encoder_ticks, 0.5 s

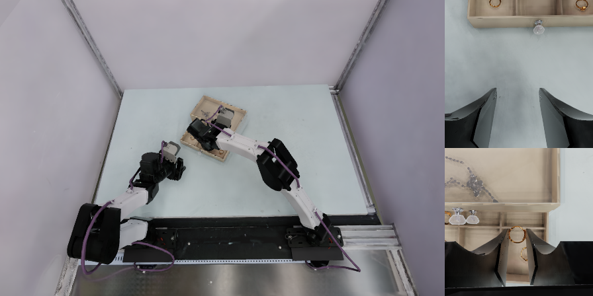R joints 51 133 113 -47 51 68, 412 27 89, 76 -31 -58, -43 -90 -8, 20. L joints -10 68 15 20 16 10, 290 214 60, 76 -41 -50, -48 -88 0, 52. Camera -177 4 972, 51 2 -86, -1 -100 -3
2626,3565,3328,1515,2629,2826,20,1934,2816,2223,2277,2228,2160,52

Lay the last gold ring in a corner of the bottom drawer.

2599,3640,3368,1509,2624,2825,0,1934,2816,2223,2277,2228,2160,52
